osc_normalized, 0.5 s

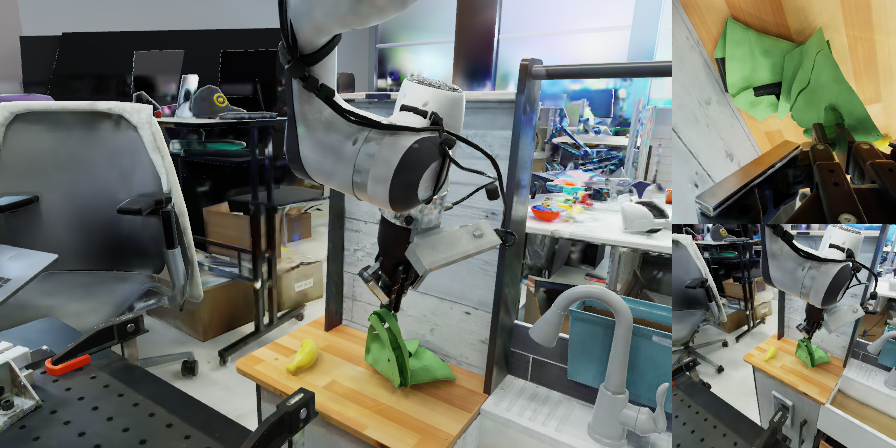R 680 -6 149, 18 26 -95, -94 32 -10, 9. Camera 91 -365 460, 76 60 -26, 62 -78 0

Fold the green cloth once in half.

[0.224, -0.086, -0.198, -0.004, -0.044, -0.080, 1.00]
